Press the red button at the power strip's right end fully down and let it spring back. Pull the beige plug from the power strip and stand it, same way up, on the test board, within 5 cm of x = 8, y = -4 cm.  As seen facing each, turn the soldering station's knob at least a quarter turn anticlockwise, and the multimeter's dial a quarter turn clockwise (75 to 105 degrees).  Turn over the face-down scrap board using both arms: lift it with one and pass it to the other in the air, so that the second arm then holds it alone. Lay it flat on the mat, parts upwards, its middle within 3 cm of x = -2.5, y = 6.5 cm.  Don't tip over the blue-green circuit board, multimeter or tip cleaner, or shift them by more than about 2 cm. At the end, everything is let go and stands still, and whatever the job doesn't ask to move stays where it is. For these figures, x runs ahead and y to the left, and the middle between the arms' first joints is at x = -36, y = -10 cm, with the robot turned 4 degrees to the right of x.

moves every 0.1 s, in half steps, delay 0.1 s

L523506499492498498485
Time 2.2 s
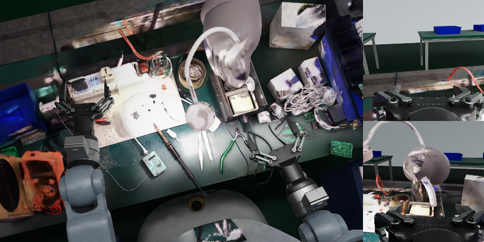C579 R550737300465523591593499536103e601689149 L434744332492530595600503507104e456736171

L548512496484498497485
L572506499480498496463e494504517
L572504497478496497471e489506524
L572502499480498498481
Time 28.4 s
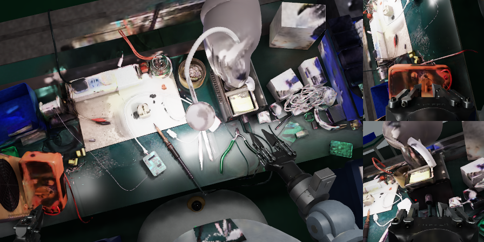C579 R549757294457548576589537527037e614691158 L410745246500579561496561421022e401595189

R500504500e509500508
Re509500506
hold
hold
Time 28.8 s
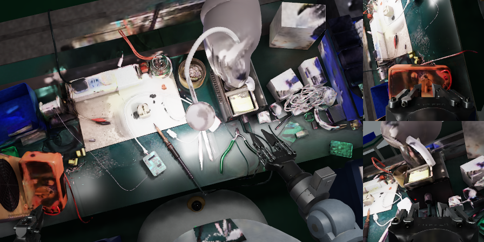C579 R549758295457549576589537527037e615691159 L410745246500579561496561421022e401595188

hold
R499506504496500509500
R496508507494500517500
R499514514495500523500
R497516516493500531500
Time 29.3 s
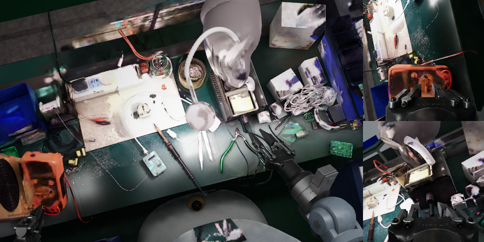C579 R548759295452546575585547526037e615693160 L410745246500579561496561421022e401595188

R500520518491502533500
R500520518491502533500
R496520520492502529500
R495520522493502523500
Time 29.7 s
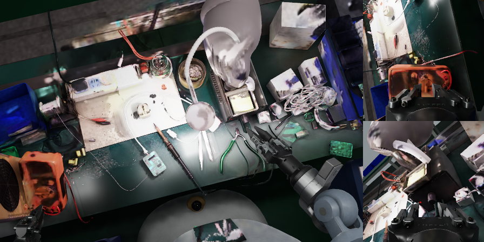C579 R546762298442538572571567521037e614698164 L410745246500579561496561421022e401595188

R492514519496502520500
R491512512497500514500
R492510510496500507500
R491506512499500506500
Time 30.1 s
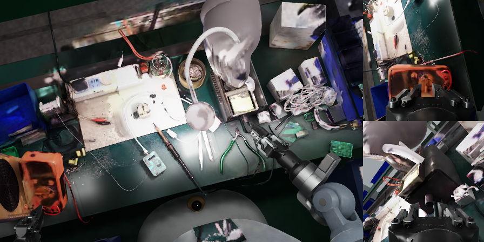C579 R545764302439533572562576519037e613704167 L410745246500579561496561421022e401595188

R489504512499500506500
R490506510498500508500
R492502509
R497502503
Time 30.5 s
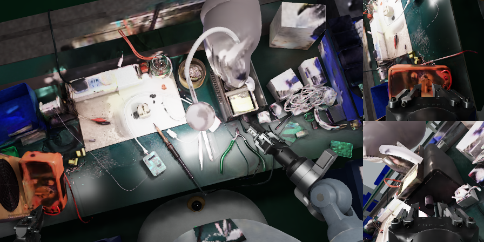C579 R543765304437531571559578518037e613706169 L410745246500579561496561421022e401595188

hold
hold
hold
R496502501498500500489
R493504505500500500489
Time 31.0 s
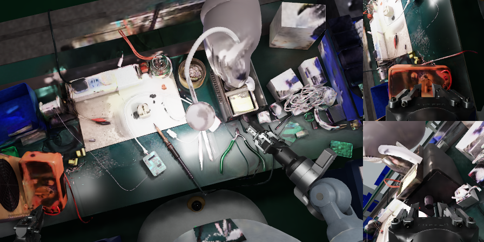C579 R543766304437531571559579518035e612707170 L410745246500579561496561421022e401595188

R495502505500500500466
R498500502500500500472
R498498500500500500483
R498498500500500500484
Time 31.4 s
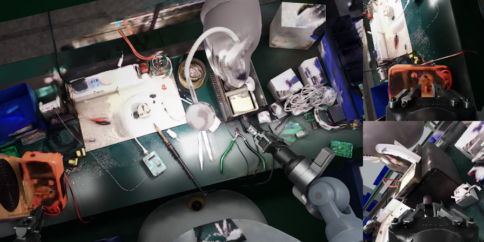C579 R542767304437531571559579517017e612708170 L410745246500579561496561421022e401595188

R498498500500500500484
R498498500504500493490
R498498500506500483490
R498498500508500473490
R498498500511500468490
R498496500511500466490
